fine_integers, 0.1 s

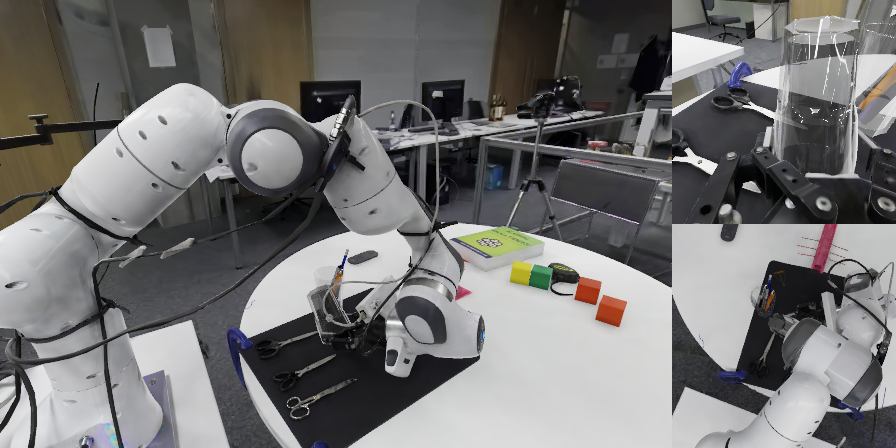R 446 70 35, -47 83 -31, 87 49 0, 76. Camera 132 -586 579, 42 83 -37, 89 -46 -3
44616,6960,3504,-9798,-16837,-7173,7602

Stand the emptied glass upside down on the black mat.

44795,6327,326,-9983,-17210,-6905,3617
